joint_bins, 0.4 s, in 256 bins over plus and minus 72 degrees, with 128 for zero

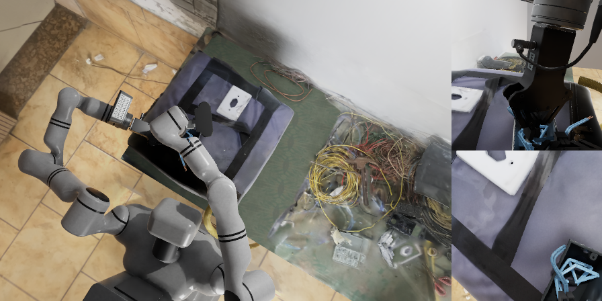R joints 129 107 -127 -23 -85 -89 -60, 325 176 412, 14 17 -98, -81 -55 -21, 3. L joints -9 -71 81 80 55 93 -101, 287 189 416, 15 -88 -45, -99 -17 1, 1. Camera 124 -112 1520, 19 11 -98, 46 -89 -1

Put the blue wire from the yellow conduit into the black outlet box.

127 128 128 128 129 129 210 0 128 128 128 128 128 128 128 0
